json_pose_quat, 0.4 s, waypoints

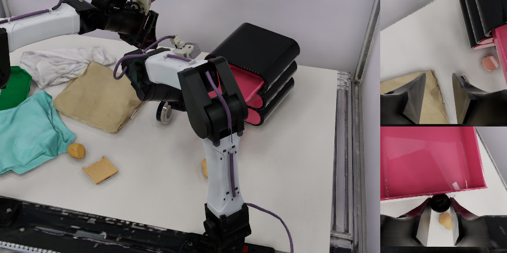R 323 -179 160, 66 -60 -46, -48 -80 36, 30. L 474 -2 222, 70 -46 -55, -54 -84 0, 41. Camera -659 -363 1048, 70 15 -70, 21 -98 0
{"right": {"position": [0.323, -0.179, 0.160], "rotation": [0.282, 0.843, -0.137, 0.436], "gripper": 0.030}, "left": {"position": [0.474, -0.002, 0.222], "rotation": [0.135, 0.844, -0.250, 0.455], "gripper": 0.041}}

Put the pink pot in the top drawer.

{"right": {"position": [0.411, -0.216, 0.161], "rotation": [0.288, 0.840, -0.135, 0.439], "gripper": 0.015}, "left": {"rotation": [0.134, 0.844, -0.248, 0.456], "gripper": 0.040}}
